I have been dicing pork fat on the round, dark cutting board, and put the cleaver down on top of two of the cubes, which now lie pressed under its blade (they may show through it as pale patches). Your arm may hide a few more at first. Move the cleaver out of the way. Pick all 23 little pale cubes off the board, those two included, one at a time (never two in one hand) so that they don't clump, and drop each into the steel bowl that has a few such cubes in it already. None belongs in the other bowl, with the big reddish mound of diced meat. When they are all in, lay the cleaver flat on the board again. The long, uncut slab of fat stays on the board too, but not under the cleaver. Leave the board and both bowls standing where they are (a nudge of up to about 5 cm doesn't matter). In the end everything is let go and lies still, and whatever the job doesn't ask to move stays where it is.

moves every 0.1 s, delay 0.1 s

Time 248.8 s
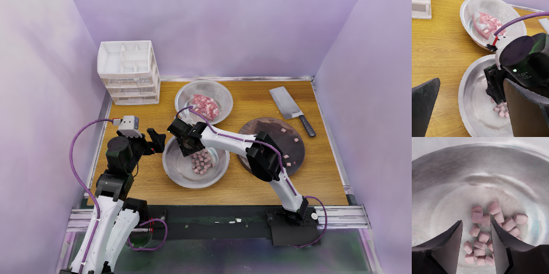C561 R489731367484590540591498542038 L456678356527524593594474479086

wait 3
R507489499500500500500
R515479499500501500500
R527469498
R538459496500502501500
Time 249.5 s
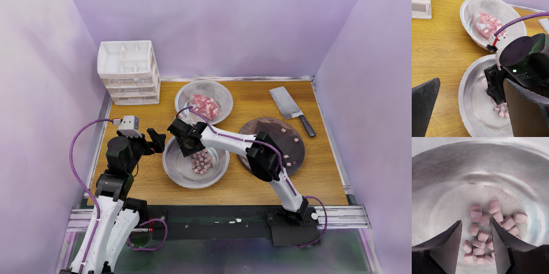C561 R490731366485591539591497542039 L456678356527524593594474479086

R547456497
R550460499500503501500
R551471497
R551482494498501499500
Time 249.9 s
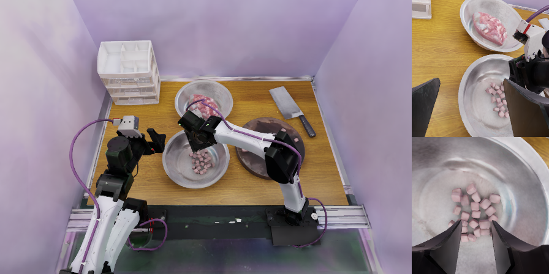C561 R501719367484590541592499539039 L456678356527524593594474479086

R553489492497501498500
R552489493
R551489494498501500500
R551491493
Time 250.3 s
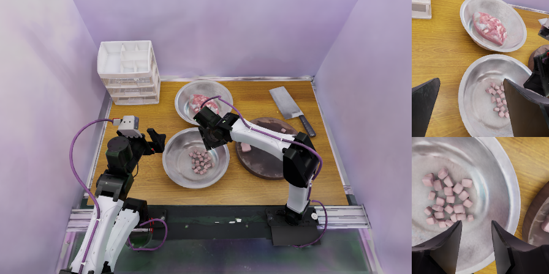C561 R516715366487591539593498537039 L456678356527524593594474479086

R550493493499501501500
R549496493
R548497494499500501500
R546498495500500501500
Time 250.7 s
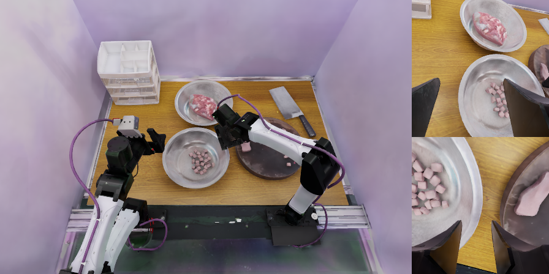C561 R531713365488592538594498534039 L456678356527524593594474479086

R546500496
R545502495500500501500
R545503495
R544504496500499502500
